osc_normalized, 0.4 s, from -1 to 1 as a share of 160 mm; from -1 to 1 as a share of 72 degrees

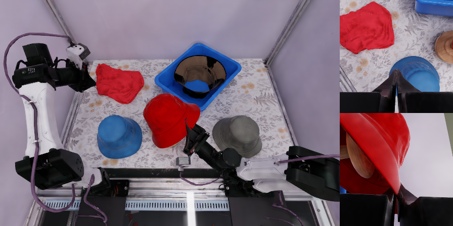R 192 -37 255, 60 75 27, -18 -20 96, 1. L 339 321 315, 66 -47 -59, -58 -82 1, 0. Camera -123 12 859, 51 2 -86, 0 -100 -2

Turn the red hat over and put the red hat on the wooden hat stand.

[-0.032, -0.031, -0.253, -0.060, 0.054, 0.003, 1.00, -0.046, -0.153, -0.044, 0.004, 0.002, -0.099, 1.00]
